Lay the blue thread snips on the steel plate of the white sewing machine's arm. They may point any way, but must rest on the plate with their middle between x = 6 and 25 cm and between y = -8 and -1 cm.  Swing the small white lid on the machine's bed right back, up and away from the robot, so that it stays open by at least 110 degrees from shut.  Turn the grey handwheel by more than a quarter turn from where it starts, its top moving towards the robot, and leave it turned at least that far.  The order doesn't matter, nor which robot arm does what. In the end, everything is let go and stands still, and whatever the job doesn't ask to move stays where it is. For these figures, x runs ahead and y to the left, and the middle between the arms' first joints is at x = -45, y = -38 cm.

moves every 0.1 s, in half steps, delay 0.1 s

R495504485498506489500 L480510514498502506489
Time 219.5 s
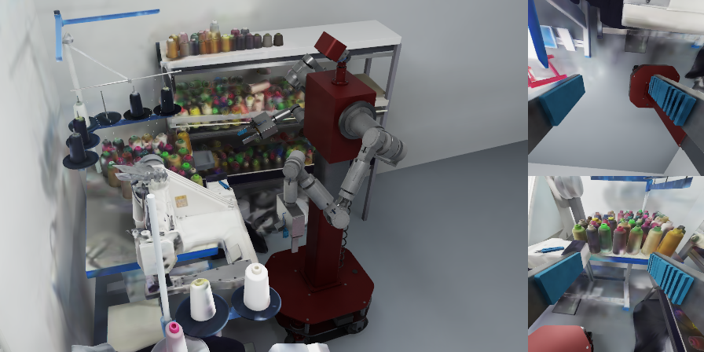C534 R476788756412537469466497594075e604752796 L526787563503600498467503594074e566757563

R487502470492512480500 L460518528497502514489
R482506455490520469493 L442528543497504520478
R475510440488526464493e366614484 L428534553498506523481e507516511
R483502458490516480500e392574516 L457520531500504513493e504504499
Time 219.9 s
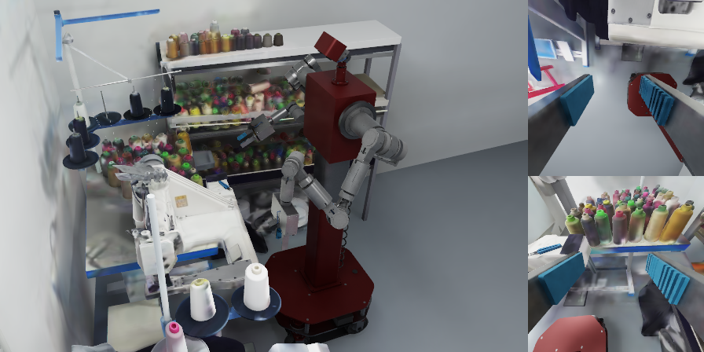C534 R474791749419554477478508597070e596761792 L516791570491599495469502595050e567759566

R491490490 L488502509
R496492499 L498496499
R496494499
R496494499
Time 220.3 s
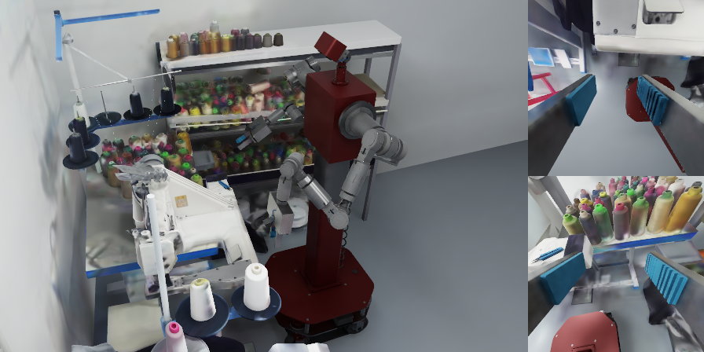C534 R472792746421557480483511598069e585770794 L512793574488599495471501596046e567760566

R496494499
R498496499
hold
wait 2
R492504482497506490500 L485508512498500506491
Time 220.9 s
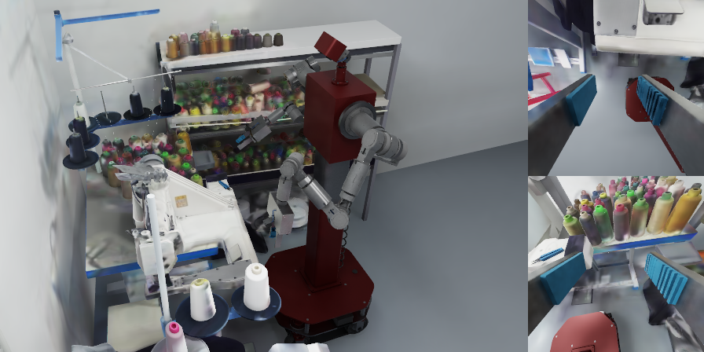C534 R472791746420557480483511598069e583771792 L512793573488599495471501596046e567760566

R486510463495510479500 L470516523497502509491
R481514440491518467491 L454524534496504516482
R472514424486524461491 L440530542495506519484
R470510413483524458491 L439532546495506519480
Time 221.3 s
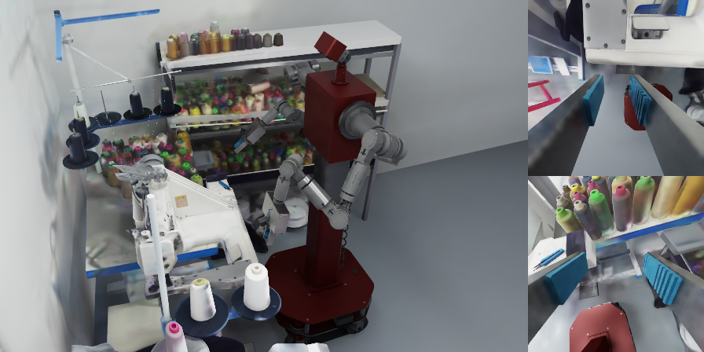C534 R469794737431571485497518598062e566779773 L504797578478597493472501596027e568762569

R471512415484526456493e348488379 L439532546497504520484
R473510427487526455493e359472413 L451526536496504516486
R476508436488524455494 L462518529498504512490
R479506441486526457494 L482510515498502506500
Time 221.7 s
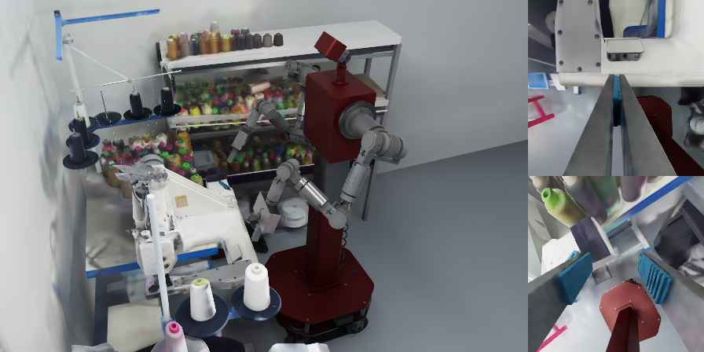C534 R464798721456589488524525594052e537777748 L492803587465593491475500597000e568766573

R482506449486526457500e405452457 L497502503
R485508452487524455495e408454478
R483506453487524455500
R483506453486526457500
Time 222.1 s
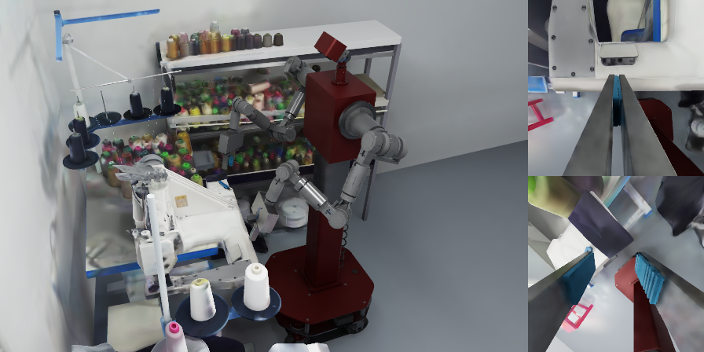C534 R461800710486598484550521584045e517767737 L491803588463593491476500597000e569766574

R483506452486526457500
R487506453487524455494e423448513
R485504454486524457494e420448527
R487504466489518466500
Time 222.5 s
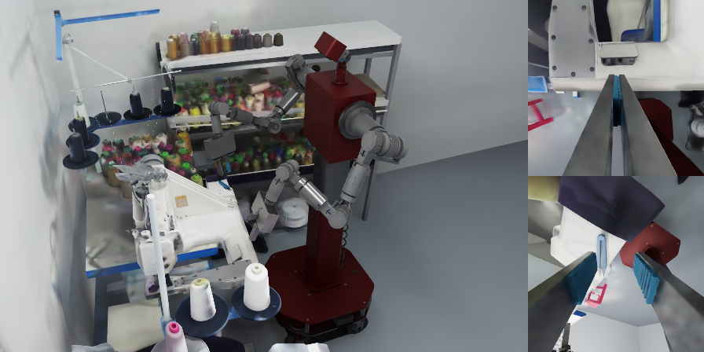C534 R459802699516595474571507570040e503756735 L491803588464593491476500597000e569766574

R490502475492512476500
R492498487496508488500
hold
hold
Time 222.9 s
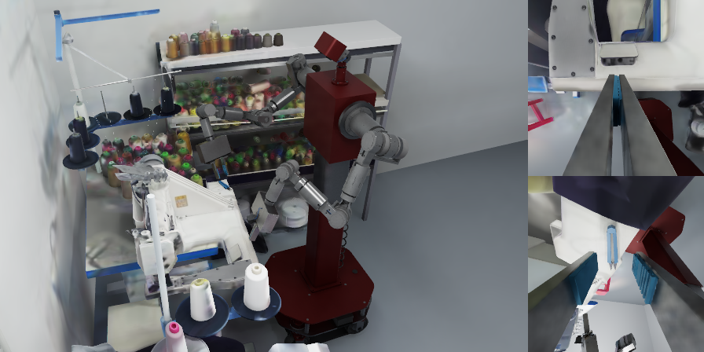C534 R457803695527591468577500564039e494749738 L491803588464593491476500597000e568766574

hold
hold
R501516492500500500490 L492524499503498492500
R502530484499500502490 L483548500505496485500
R502534488499500502495 L480560501506496483500
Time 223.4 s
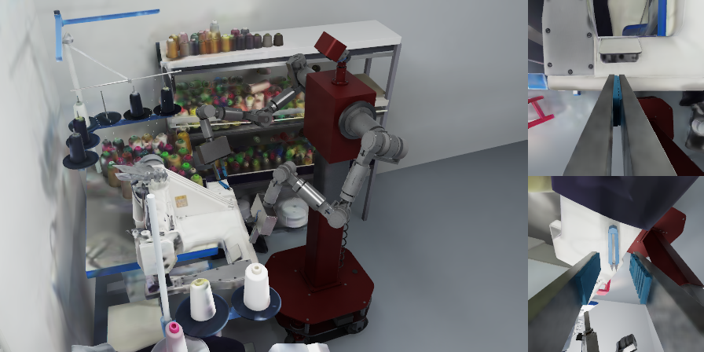C534 R456805694527590467577500564032e495749738 L490808588468594491475501597000e567766575

R505534493 L477562498504496482500
R503526497e496506516 L477538498502498488500
R501518498e493504519 L476512496
R500508500499500497471 L471496492499500502500
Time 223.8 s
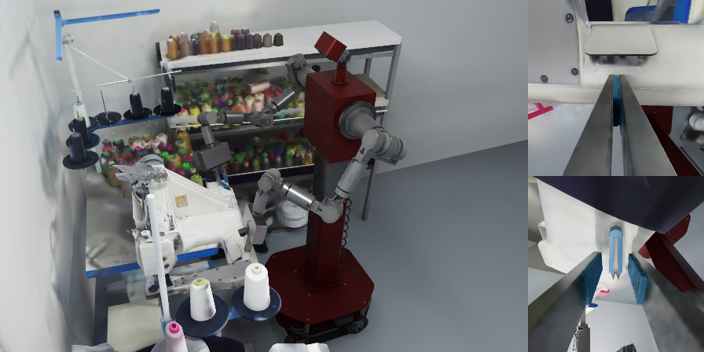C534 R457811692527591467577500564029e496751739 L486818587478597493473501596000e561763578

R499502502501500498471 L469486491500500506500
R500500500500500500486 L467482490498500510500
R500500500500500500486 L467484490497500509500
R500500500500500500486 L467488490496500511500
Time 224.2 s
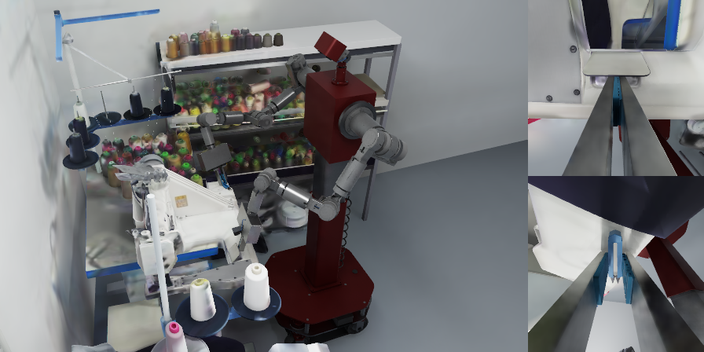C534 R457812692528590467577499564015e495751740 L479815586473596493473500596000e559760578

L464492489496500511500
R504476506500506500490e500512517 L465500490496500511500
R509450510500512500490e505518521 L467504490497500514500
R518442481500520500490 L469512491498500512500
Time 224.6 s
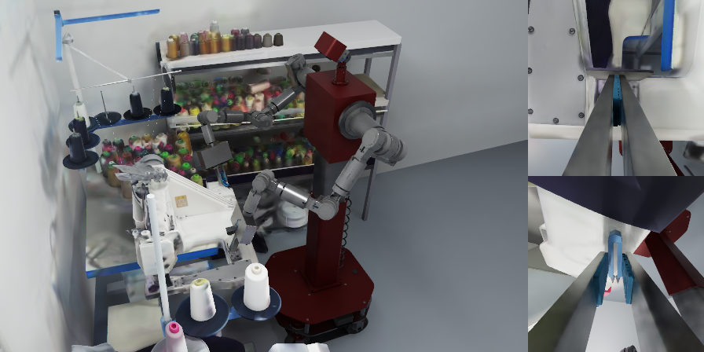C534 R458808693526590466579500561015e495752741 L471814584464593490472499596000e558760578

R519442454499526502490 L471518492497500509500
R520468422499524502490 L475520493497500508500
R518498402500522500490 L481520493
R518502396498522499490e512488472 L500486500499500504500
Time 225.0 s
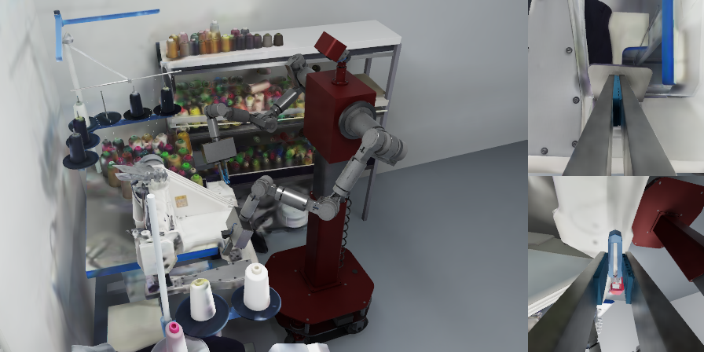C534 R461800681519591462589500545015e499753736 L465817582458590488472500596000e559761578

R518500396498520499490e507482475 L519452507
R517506400499514502490 L528440516498510506514
R521508399502510501490 L527430527499518508506
R517506417 L515456535502526507500
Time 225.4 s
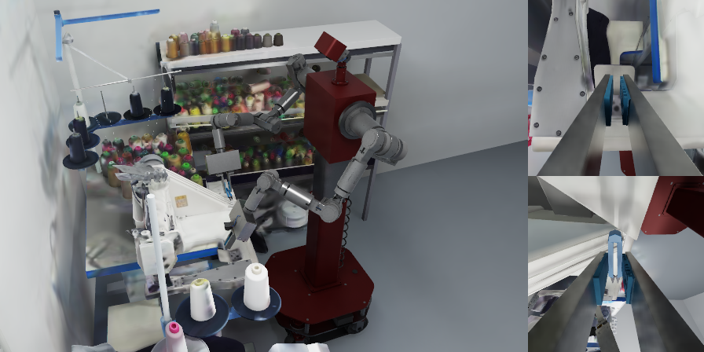C534 R466801659514591460595499532015e501748730 L468807585453588490477499597007e561762577

R512504436 L505484540502534505500
R508502467 L502492541503536503506
R502500494 L500490540502534505507
L500488542502534505506
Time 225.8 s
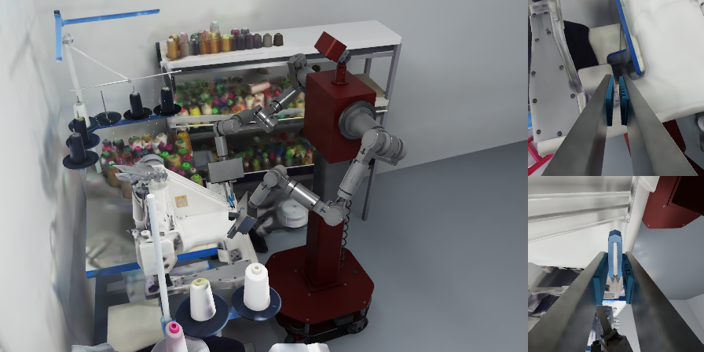C534 R468802648514591460595499531015e498739727 L470802593449586503502498600007e564762572

L500490542503536503500
L502492543503536503505
Re491500512 L502490541502534505505
Re490498511 L500488540502534505505
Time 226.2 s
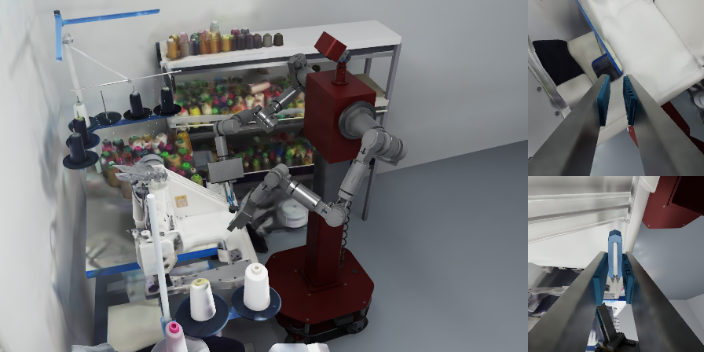C534 R468802648514591460595499531015e498739727 L470800603450584519529496596015e564760569

L500488540502534505500
L500488540504534506505
L502490543503536503500
L502490543503536503505
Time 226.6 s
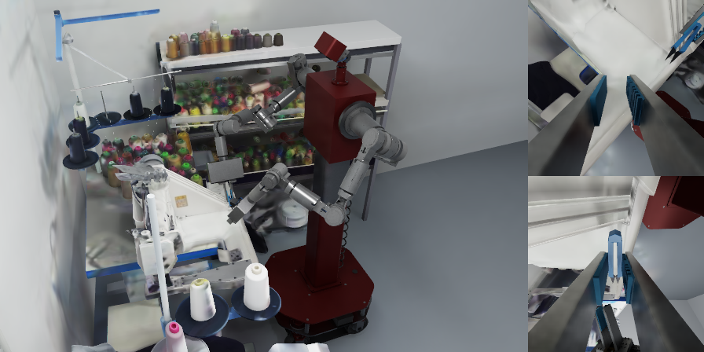C534 R468802648514591461595499531015e497739728 L470798612454582534554496584022e563757567

L500488542504534506500
L502488543502534505505
Re490498511 L502486543502534505500
Re490498511 L500486542504534506505
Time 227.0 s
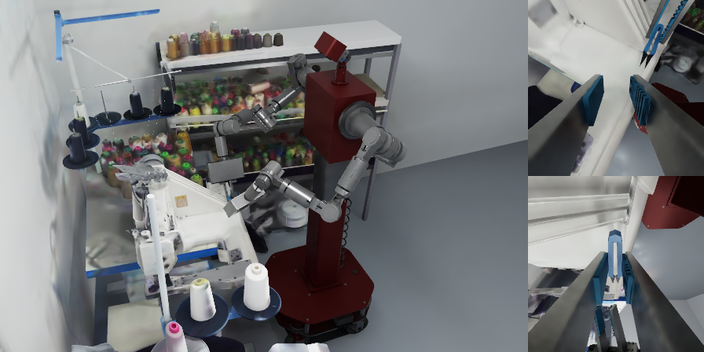C534 R468802648514591461595499531015e497738728 L471796621462580546575498566030e558753567

L500488540502536505500
L502488541502536505505
L502488541503534503500
L500488536503528503500
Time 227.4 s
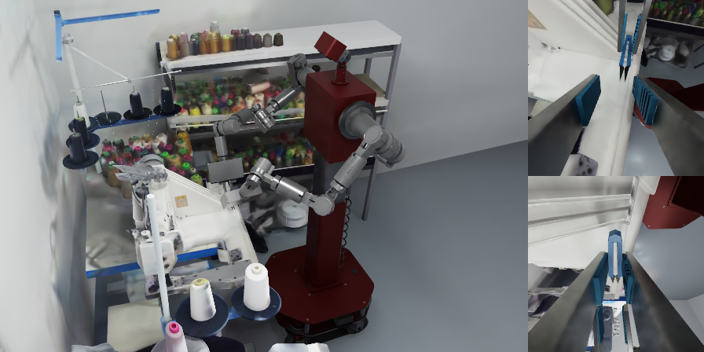C534 R468802648514591461595499531015e496738729 L471794630474578557591500542037e552748570

L499492527501520503500
L499494515502510501500
L501498504
hold
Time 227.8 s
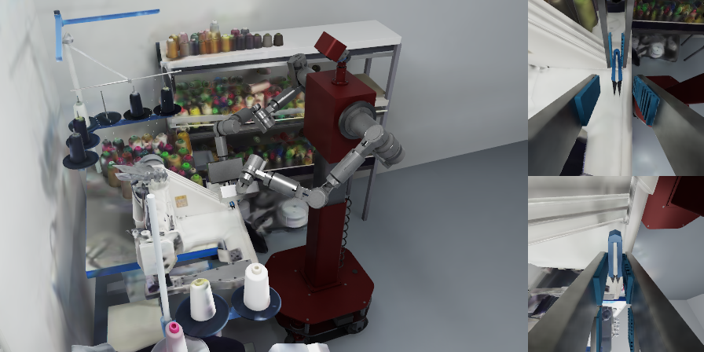C534 R468802648514591461595499531015e496738729 L471793635480577561595500531038e548744574

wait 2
L497514509
L493530519
L493538525498498499500
L494540528
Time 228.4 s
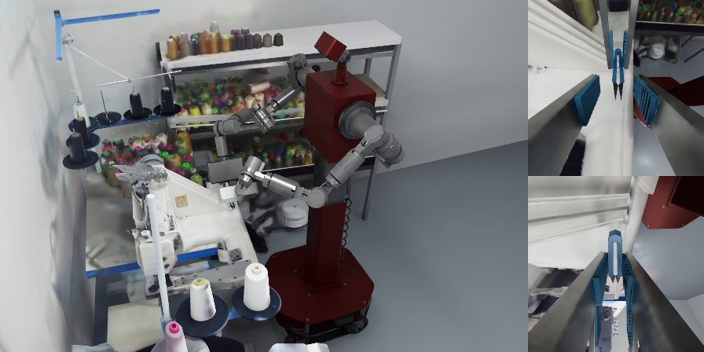C534 R468802648514591461595499531015e496738729 L470796637480576561595500531038e547745576

L496530522500500500493
L496520516500500500493
L497510508500500500466
L499502502499500502468
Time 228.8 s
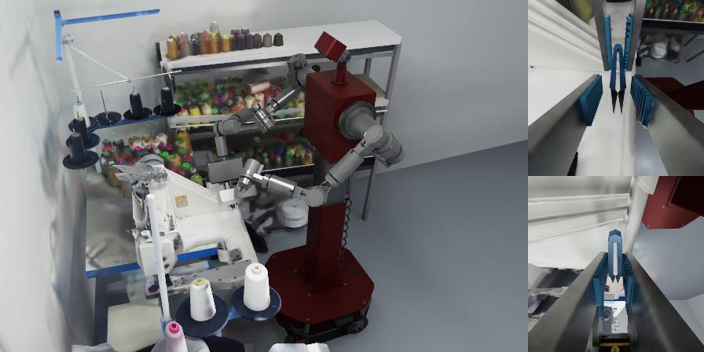C534 R468802648514591461595499531015e496738729 L469802641479577561595500532025e547747580

L500500500499500502482
L500502500500500500482
L500500500500500500482
hold
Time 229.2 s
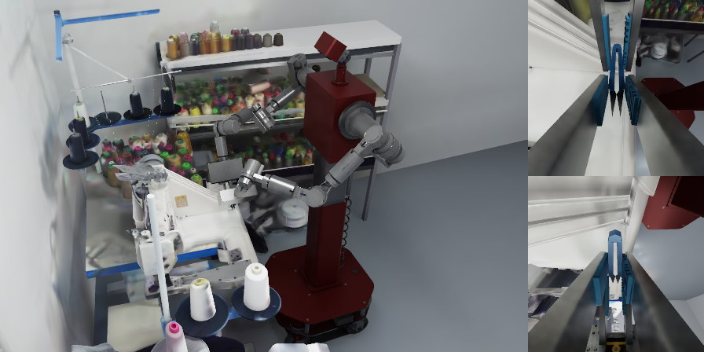C534 R468802648514591461595499531015e496738729 L469802642479577561595500532019e547747580

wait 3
R500500500500500500515
R500500500500500500515
R500500500499500502506
hold
hold
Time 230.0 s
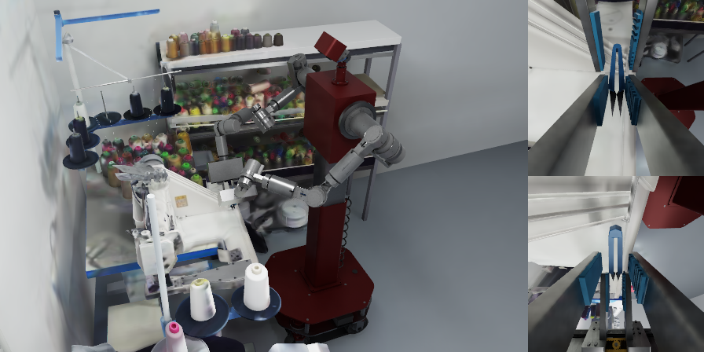C534 R468801647513591460595500531029e496738729 L469802642479577561595500532019e547747580

hold
R494486521 L507496475
R489470543 L515492448
R475464563502494511500 L513492422500482500490
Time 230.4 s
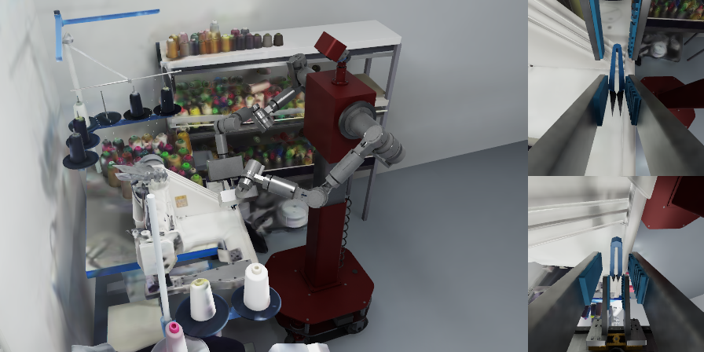C534 R467799650513591460595500531029e494739732 L470802638479577560595501532019e549748578

R464464576506488524500 L511496404500466500490
R458476564510482538495 L507502409500456500490
R457488548512478545495 L505510410498448499490
R456494546513478545494 L503508414497448501490
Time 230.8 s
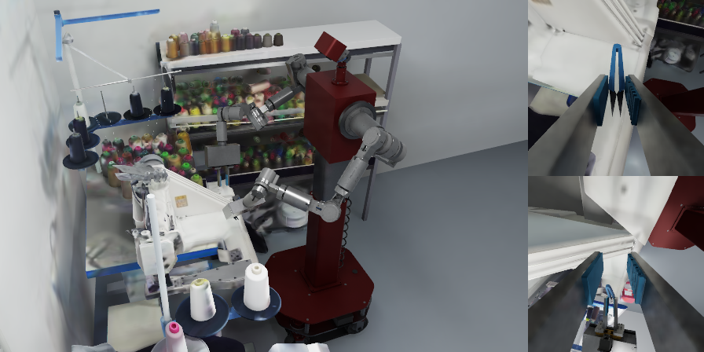C534 R459793664497594465589518541026e490743743 L472801620464577553583500556019e561755567

R457492542513478547495 L501508415500446500490
R455492543513478547495e509532529 L500506417499446502490
R455492543513478547500e514538531 L503510416498448499490
R455492537513478547495 L503508416498448499490
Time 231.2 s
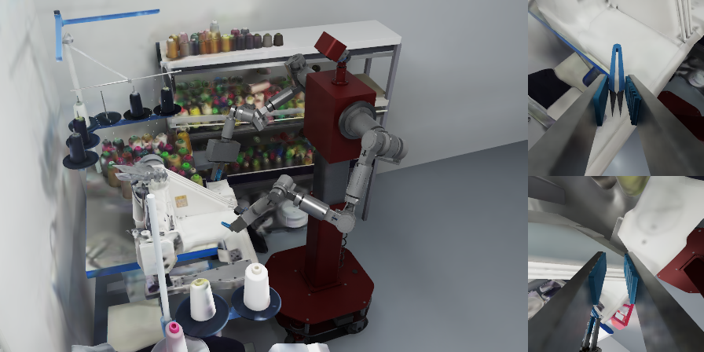C534 R450791673469591472569542559020e490748750 L472802602446577534552500585019e573762564

R455488531513476547495 L503506416498446499490
R454488522513478545495 L503506414498446499490
R450484514511478546500e514528531 L503506416499448502490
R449482507511478546500e517530530 L503506416499448502490
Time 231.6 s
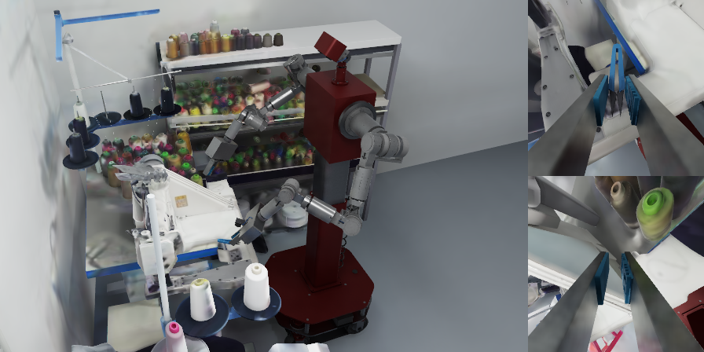C534 R439788679444578473540554574013e490752759 L473804583437577508514500599019e579768567

R450486503513478545500 L503506416498446499490
R449482499513476547495 L502518429498456499490
R448480498511476546495 L501532439500468500490
R449480501513478547500 L498546457500484500490
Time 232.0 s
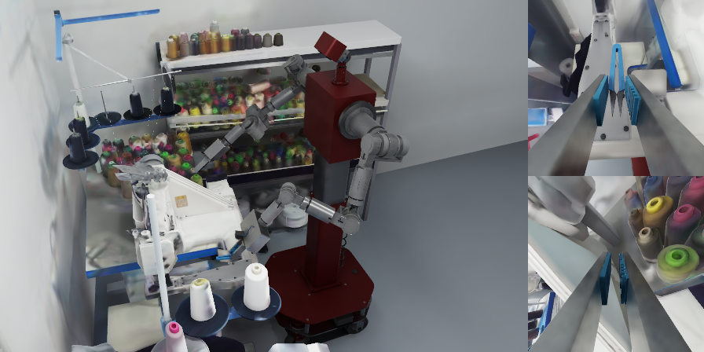C534 R427784679425557467505555583008e492756766 L473806566438577485478501598019e580772574

R449480499513478547500e511516540 L497554473
R451482499512476545500e514514539 L499540485
R453482500512476545500 L500526494
R466488500509482535493 L500512500
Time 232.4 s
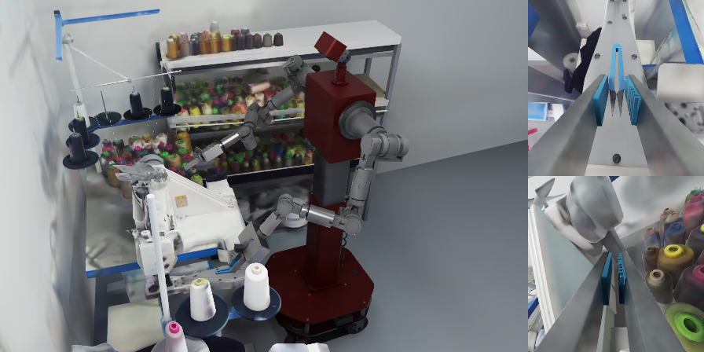C534 R416780679416532457473543586007e493758774 L472816561438577482473501596019e582773575

R477490498508486526493
R490496498504494512500
hold
hold
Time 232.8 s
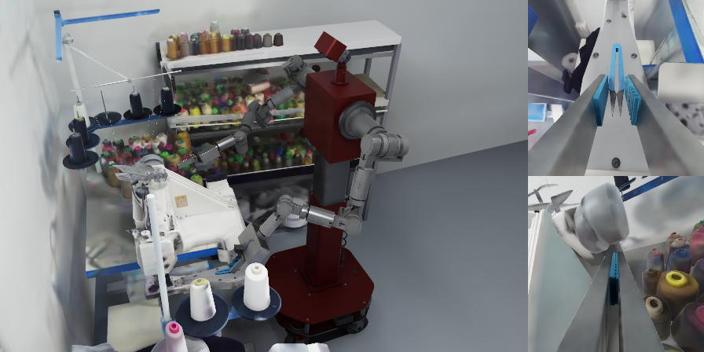C534 R410779679415521452460534585000e493758778 L472816561438577482473501596019e582773575

hold
hold
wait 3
R478488509 L500500500500500500516
R455474520 L500500500500500500515
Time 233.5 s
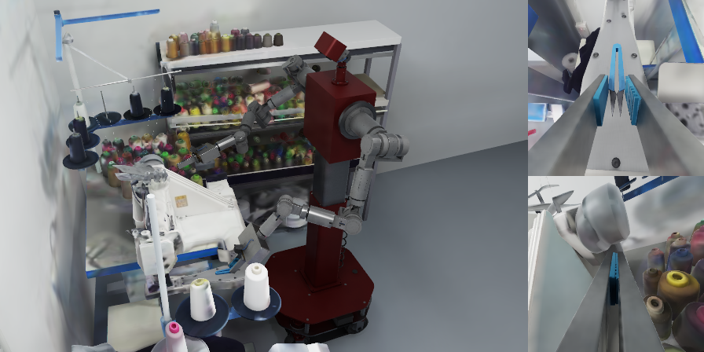C534 R410778679415521451460534585000e493757778 L472816561438577482473501596022e582773575

R431460526 L500500500500500500507
R413452528502498501500
R407454505 L509474503500500500508
R405462481e483480441 L519448507500500500508
